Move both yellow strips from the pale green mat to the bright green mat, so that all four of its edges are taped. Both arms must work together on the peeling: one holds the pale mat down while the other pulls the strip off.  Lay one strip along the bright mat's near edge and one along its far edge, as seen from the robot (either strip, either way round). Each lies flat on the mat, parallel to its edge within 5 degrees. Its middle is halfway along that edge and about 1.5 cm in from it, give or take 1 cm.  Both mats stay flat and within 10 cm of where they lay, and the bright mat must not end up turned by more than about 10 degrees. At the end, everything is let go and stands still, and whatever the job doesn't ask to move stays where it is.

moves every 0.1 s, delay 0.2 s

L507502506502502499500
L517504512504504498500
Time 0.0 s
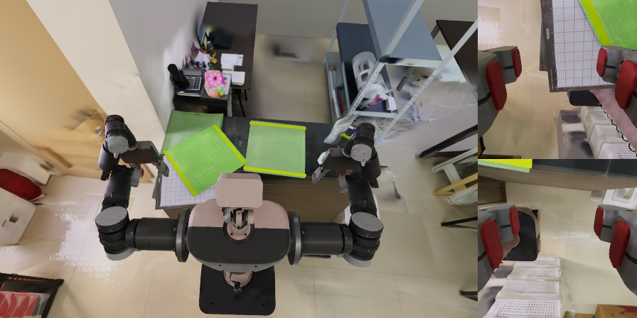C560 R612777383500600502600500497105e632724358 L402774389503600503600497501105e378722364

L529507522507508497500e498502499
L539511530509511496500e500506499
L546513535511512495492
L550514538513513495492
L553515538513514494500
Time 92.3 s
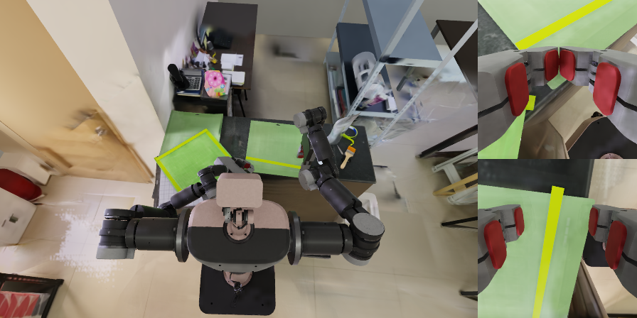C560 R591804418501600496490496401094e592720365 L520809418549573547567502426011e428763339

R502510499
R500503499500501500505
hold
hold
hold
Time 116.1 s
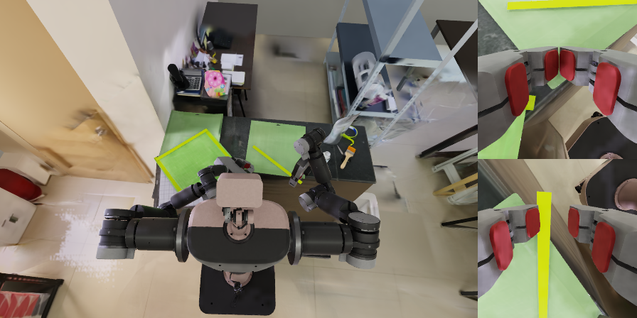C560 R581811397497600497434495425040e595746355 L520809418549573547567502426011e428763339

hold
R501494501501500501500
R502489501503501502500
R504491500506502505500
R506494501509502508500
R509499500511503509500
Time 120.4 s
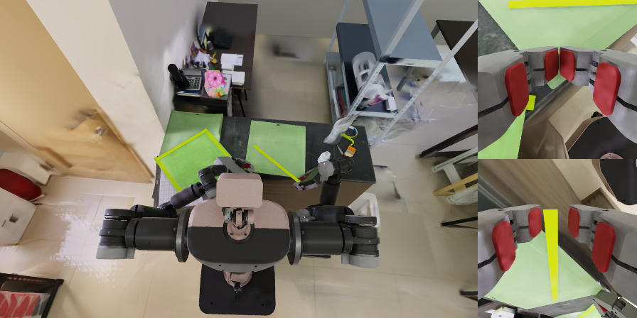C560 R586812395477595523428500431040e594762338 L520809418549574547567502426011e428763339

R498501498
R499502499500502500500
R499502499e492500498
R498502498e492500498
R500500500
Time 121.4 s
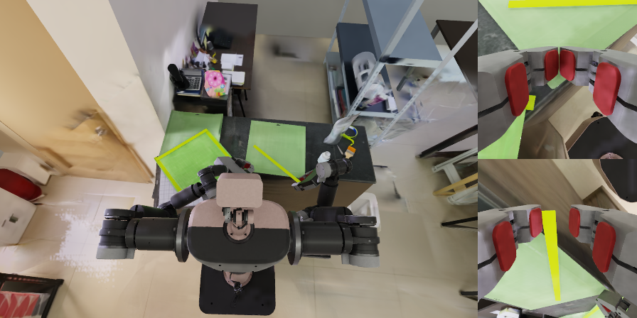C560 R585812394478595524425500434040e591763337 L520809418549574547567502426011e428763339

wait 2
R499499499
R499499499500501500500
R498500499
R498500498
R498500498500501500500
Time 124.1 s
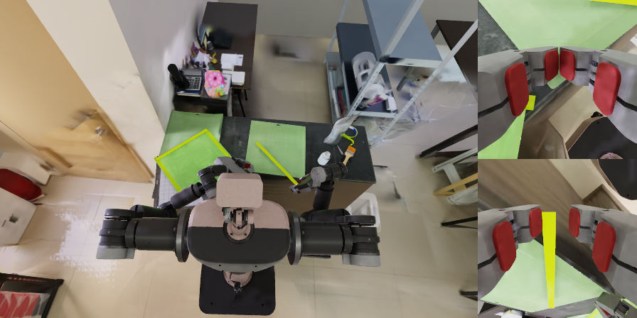C560 R582814391480595526422500437040e587765333 L520809418549574547567502426011e428763339

hold
hold
R501500503
R503500505
R502500503
hold
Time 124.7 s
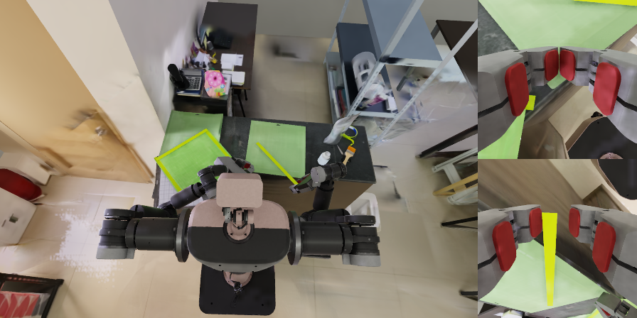C560 R582814392480595525422500437040e587765333 L520809418549574547567502426011e428763339

hold
hold
R500500500500501500479
R500500500500501500479
hold
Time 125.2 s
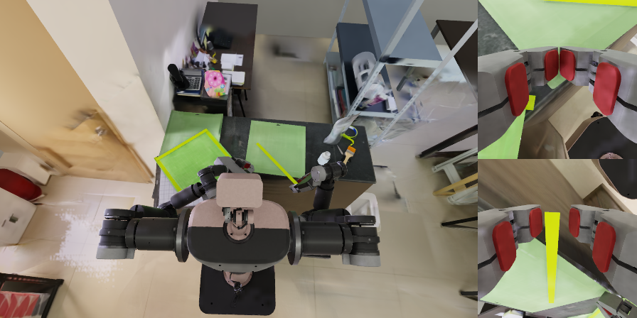C560 R582814393480595526422500438031e588765333 L520809418549574547567502426011e428763339

hold
hold
hold
hold
hold
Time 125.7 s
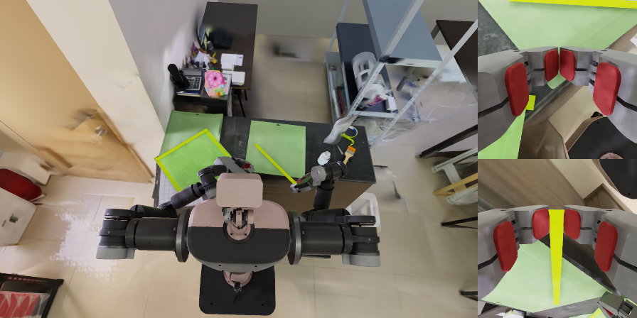C560 R582814393480595526422500438017e588764333 L520809418549574547567502426011e428763339

hold
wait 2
R500493500
R500487500
R500484501
R500484501
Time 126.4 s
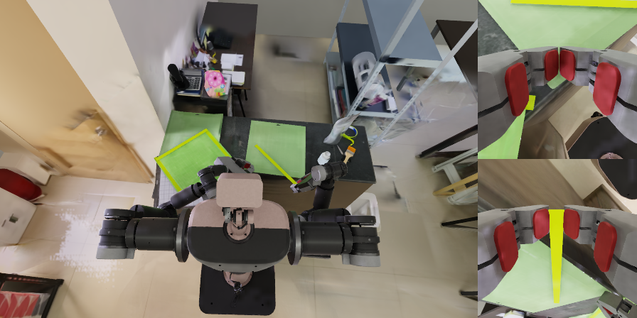C560 R582813392480595525421500438017e587764335 L520809418549574547567502426011e428763339

R500491501
R500498501
hold
hold
L498490498
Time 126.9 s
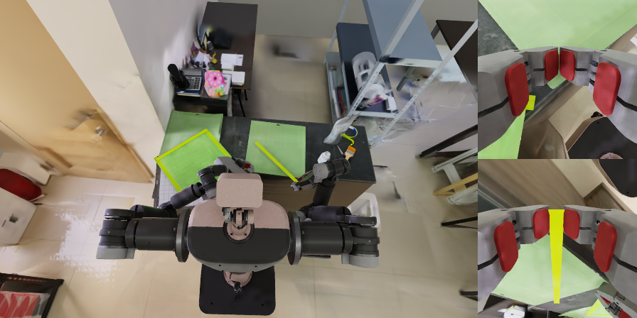C560 R582808393480595526421501438017e587761339 L520809418549574547567502426011e428763339

L496481496
L489466494499500501500
L481454492
R494495503500496500500 L462458498497500503500
R488491505500493500500 L445466501495500506500
R480485509501489499500 L439471503494500507500e482472535
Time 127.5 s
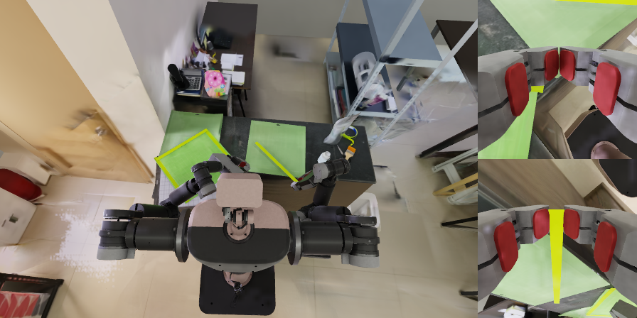C560 R582807393480595525422500437017e586760339 L512796414547577543567501426011e429758344

R473481512502486498500 L437475504493500507500e474469536
R465483513504482498500 L437474506494500507500
R459487512505478498500 L435474506494499507500
R459492510505477498500 L434481501493495506500
R460496508506477498500e509498507 L434486497493492505500e475478515
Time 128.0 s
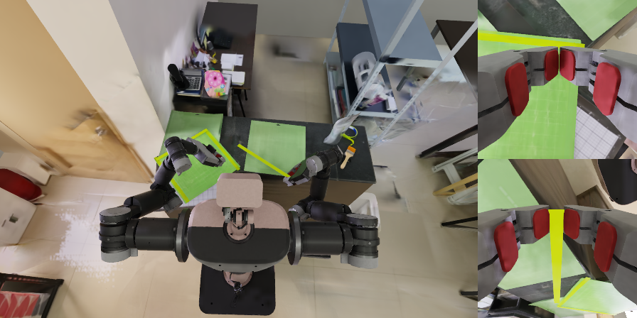C560 R568800398476594523441505419017e584754345 L478782416535588533567501426011e421744359

R460497508506477499500e514499508 L434494491492489505500e474485510
R463498508506477498500 L433499488492486505500
R462498508506478498500 L434501487492485505500
R461498508506478498500 L435501487492485505500
R460498510506478498500e510485516 L435501486492485505500e467490503
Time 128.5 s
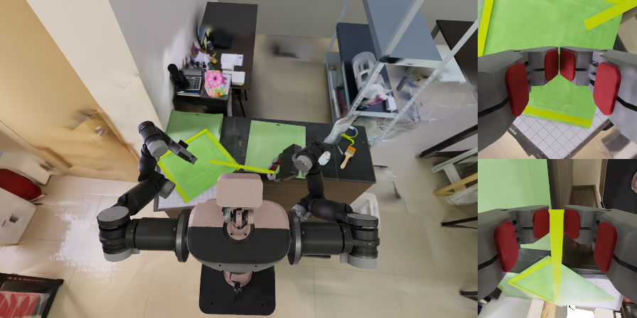C560 R545797404469593521482516403017e586751349 L441778412520595524580499439011e410734366

R460498509505478498500e512482518 L434501485491485505500e460489501
R462500513506479499500 L439501488492487505500
R461502515505480500500 L445501489493488504500
R462505515504482500500 L462500492496492502500
R461505516505483501500e497474513 L476500496498495502500e477494496
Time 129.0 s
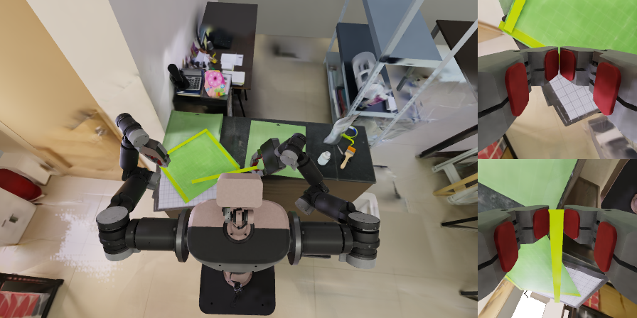C560 R523797410463591517524527407017e587742356 L407779405505599512593499463011e395730367

R465506516504485501500e497471513 L489500498498497501500e481494497
R468503516504486501500 L496500499
R479505509502490500500
R485502507502494500500
R494502503501497500500e499487504 Le491498498
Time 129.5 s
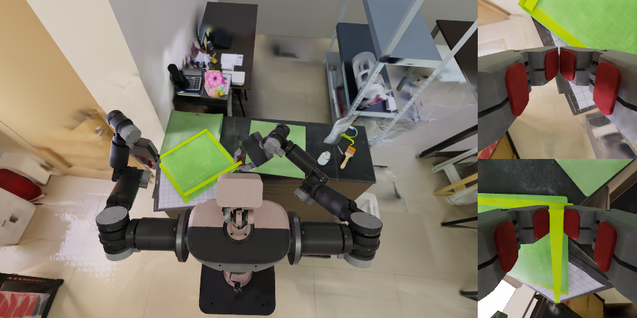C560 R504800418457590512550534421017e584729362 L397779402502600507595500470011e386727365

Re504494503 Le491498498
hold
hold
hold
hold
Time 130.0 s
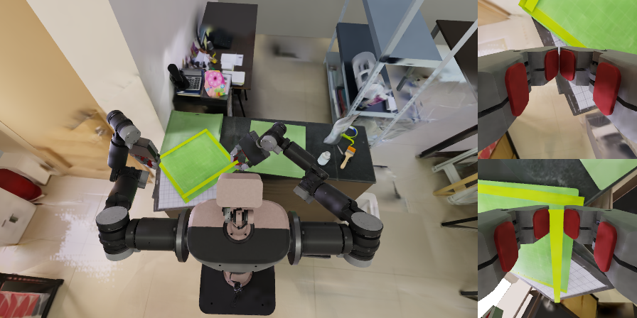C560 R500800419456589511554536424017e582724363 L397779403502600508595500470011e385727365

hold
hold
hold
hold
R502509501500499500500
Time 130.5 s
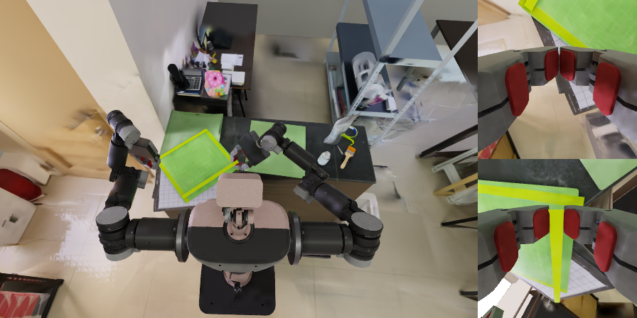C560 R500800419456589511554536424017e582724363 L397779402502600507595500470011e384727365

R505517501500498500500
R504516500
R501513499
R500507499e504498502
R500502500e504495503
R502501501
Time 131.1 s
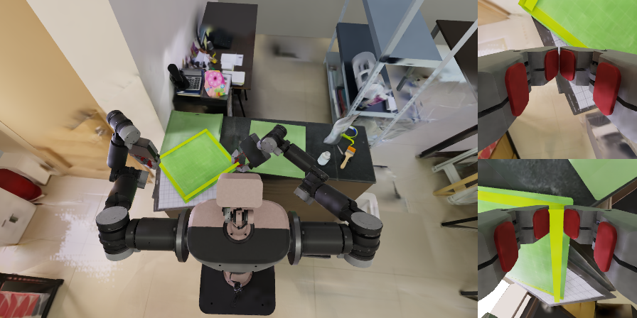C560 R501806419455589510555536424017e583727362 L397779402502600507595500470011e384727365

hold
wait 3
R498501499
R498503498
R498501498500500500512
R499499499500500500512
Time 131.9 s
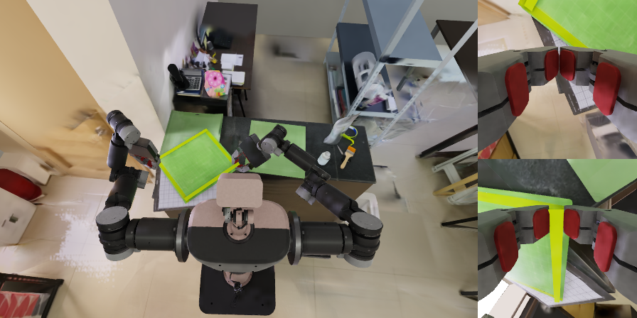C560 R501807419456589510555536425017e585726363 L397779402502600507595500470011e384727365

R500497500500500500510e502493503
R500496500500500500509e503491503
R501497502
hold
R506497505
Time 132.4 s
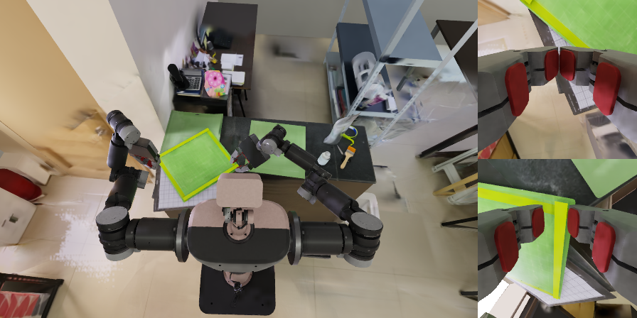C560 R500806419456589510555536425036e586725364 L397779402502600507595500470011e384727365

R512494509
R516491512500500500506
R518489513500500500506
R518479508500500500505
R517471502500500500506
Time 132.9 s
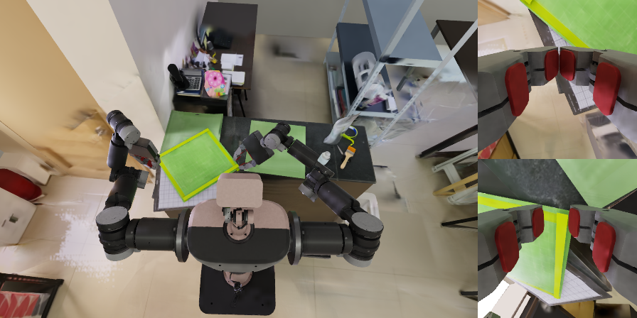C560 R506803423456589510555536425038e588722365 L397779402502600507595500470011e384727365

R523469492498504499505
R529468483496509498507
R536477478495514497500
R539485475493517496500
R539490476492516496505e524503500
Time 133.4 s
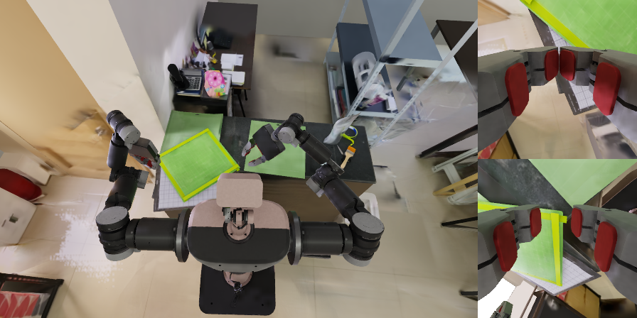C560 R519788418459591510547531418046e597719367 L397779402502600507595500470011e384727365

R536489477494515496505
R527492484496511497500
R517494490497507499500
R508497495498504500500
hold
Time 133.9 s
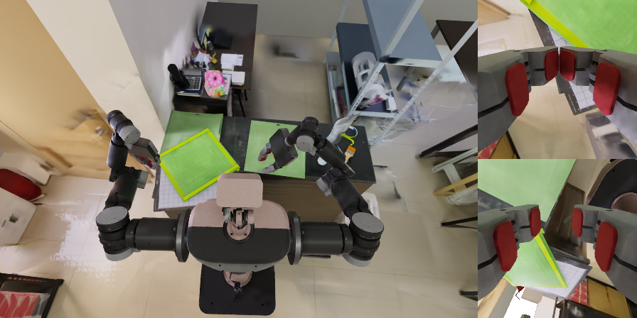C560 R537783406467594509525518405049e608721367 L397779402502600507595500470011e384727365

hold
hold
hold
hold
hold
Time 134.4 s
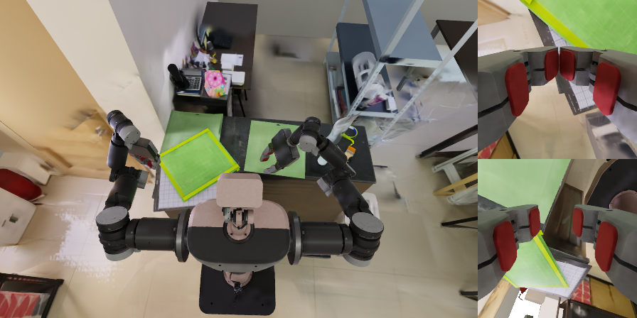C560 R538782406467594508523516404049e609721366 L397779402502600507595500470011e384727365

hold
hold
hold
hold
hold
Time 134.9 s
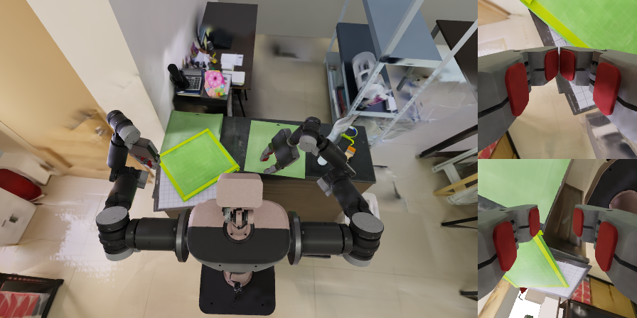C560 R538782406467594508523516404050e609721366 L397779402502600507595500470011e384727365

hold
hold
hold
hold
L500500500500500500540
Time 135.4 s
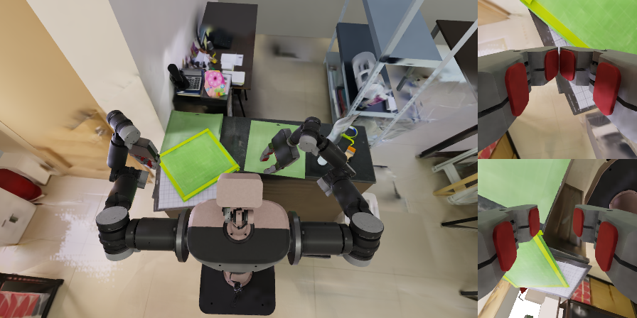C560 R538782406467594508523516404051e609721366 L397779402502600507595500470011e384727365

L500500500500500500540
L500500500500500500532
L500500500500500500520
L500500500500500500506
hold
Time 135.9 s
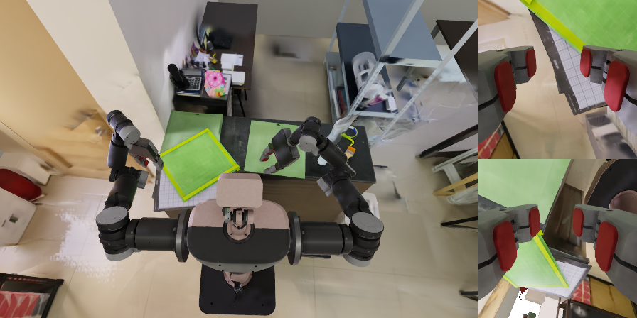C560 R538782406467594508523516404051e609721366 L397779402502600507595500470068e384727365

hold
hold
hold
hold
hold
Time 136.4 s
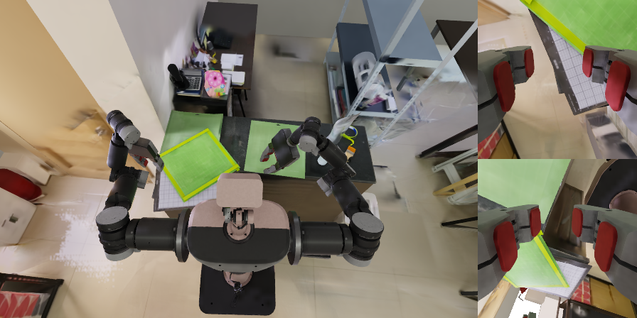C560 R538782406467594508523516404050e609721366 L397779402502600507595500470071e384727365

hold
hold
hold
hold
hold
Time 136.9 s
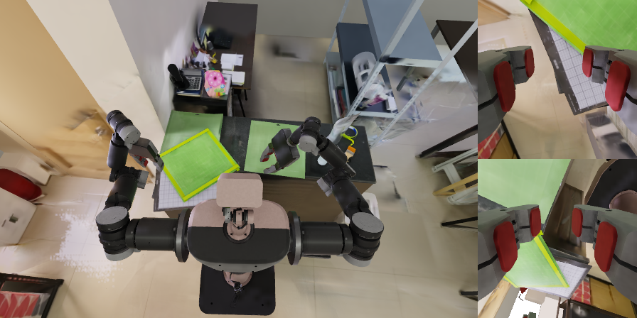C560 R538782406467594508523516404048e609721366 L397779402502600507595500470071e384727365

hold
hold
hold
hold
hold
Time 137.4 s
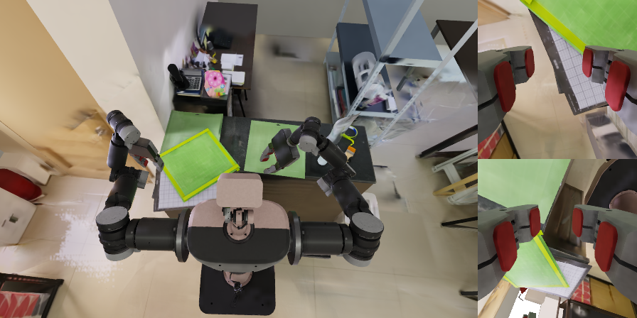C560 R538782406467594508523516404049e609721366 L397779402502600507595500470070e384727365

hold
hold
hold
hold
hold
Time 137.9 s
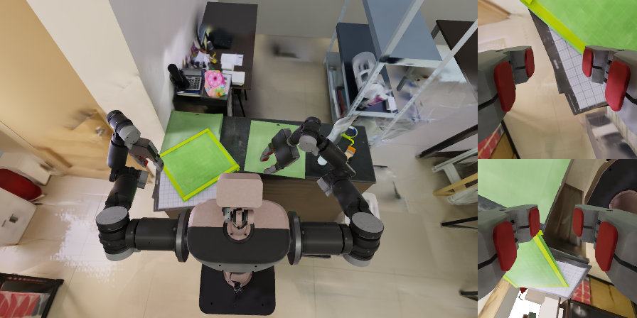C560 R538782406467594508523516404050e609721366 L397779402502600507595500470071e384727365

hold
hold
hold
hold
hold
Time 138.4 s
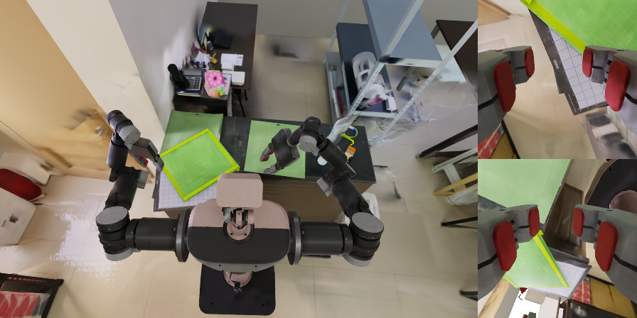C560 R538782406467594508523516404051e609721366 L397779402502600507595500470071e384727365

hold
hold
hold
hold
hold
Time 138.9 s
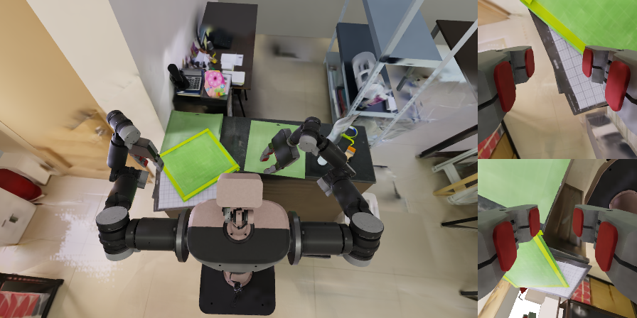C560 R538782406467594508523516404051e609721366 L397779402502600507595500470070e384727365

hold
hold
hold
hold
hold
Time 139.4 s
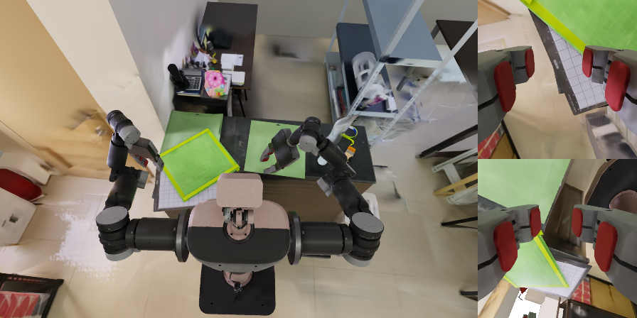C560 R538782406467594508523516404049e609721366 L397779402502600507595500470070e384727365

hold
hold
hold
hold
hold
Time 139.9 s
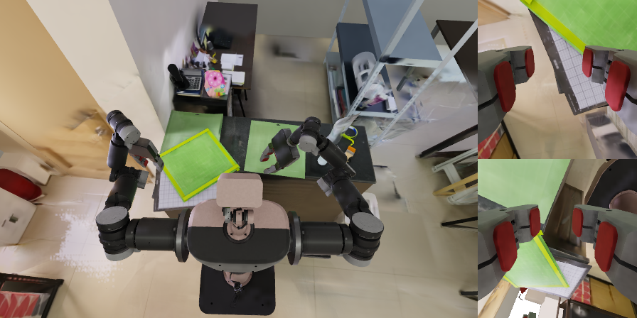C560 R538782406468594508523516404049e609721366 L397779402502600507595500470070e384727365

hold
hold
hold
hold
hold
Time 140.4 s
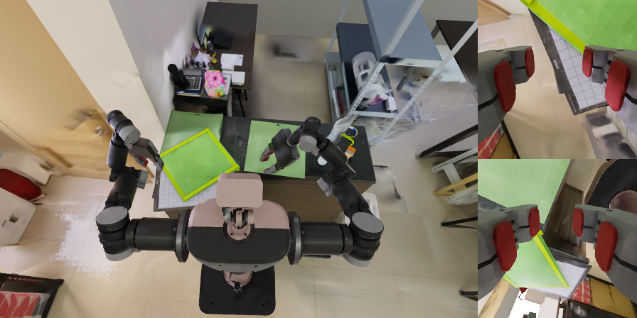C560 R538782406467594508523516404050e609721366 L397779402502600507595500470070e384727365

hold
hold
hold
hold
hold
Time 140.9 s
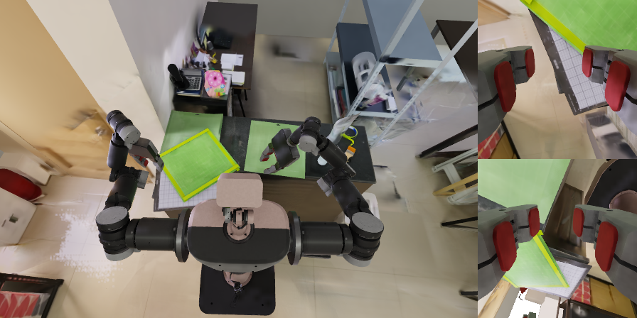C560 R538782406468594508523516404051e609721366 L397779402502600507595500470070e384727365

hold
hold
hold
hold
hold
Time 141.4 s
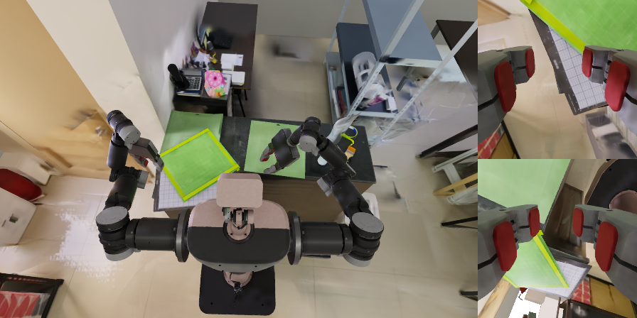C560 R538782406468594508523516404051e609721366 L397779402502600507595500470069e384727365

hold
hold
hold
hold
hold
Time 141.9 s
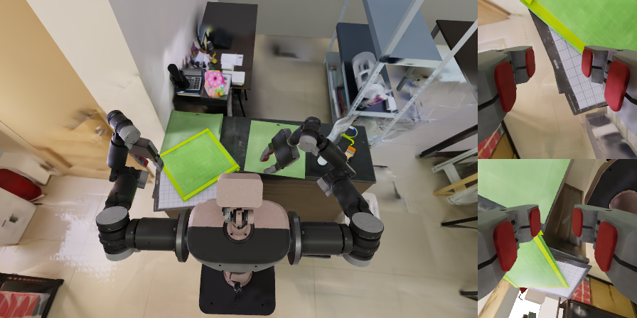C560 R538782406468594508523516404050e609721366 L397779402502600507595500470069e384727365

hold
hold
hold
hold
hold
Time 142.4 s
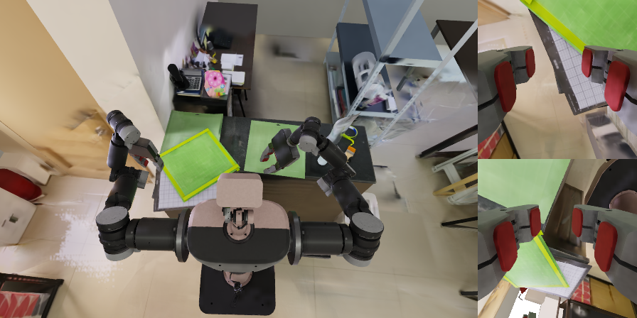C560 R538782406468594508523516404049e609721366 L397779402502600507595500470069e384727365

hold
hold
hold
hold
hold
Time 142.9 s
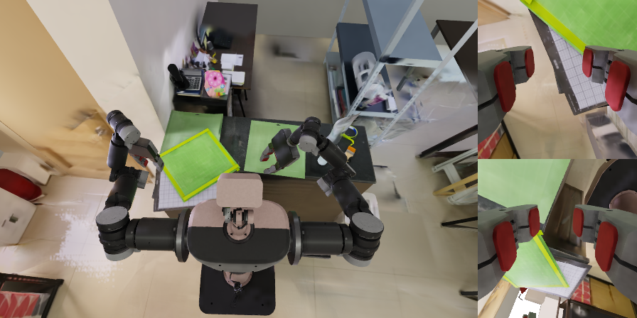C560 R538782406468594508523516404051e609721366 L397779402502600507595500470071e384727365

done
